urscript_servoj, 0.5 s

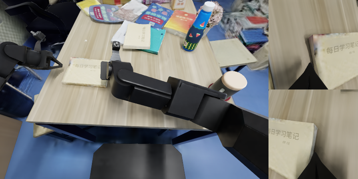R joints -41 -2 73 -93 -54 -71 44, 545 129 39, 57 34 -75, 16 -94 -31, 0. L joints 21 -50 -18 84 73 -7 -66, 575 362 44, 40 -41 -82, -26 -91 34, 0. Torso joints 120. Base. Camera 217 26 457, 49 0 -87, 1 -100 0
servoj([-0.7166, -0.0299, 1.2787, -1.6257, -0.9338, -1.2439, 0.7648]) # right
rq_move(255) # right
servoj([0.3605, -0.8758, -0.3186, 1.4745, 1.2691, -0.1222, -1.1496]) # left
rq_move(255) # left
set_torso([0.120])
set_base([0.000, 0.000, 0.0000])

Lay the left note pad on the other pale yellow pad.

servoj([-0.6751, -0.0499, 1.2624, -1.5564, -0.9338, -1.1945, 0.7177]) # right
servoj([0.3466, -0.8473, -0.3366, 1.4504, 1.2423, -0.1305, -1.1182]) # left
set_base([0.000, 0.000, -0.0003])
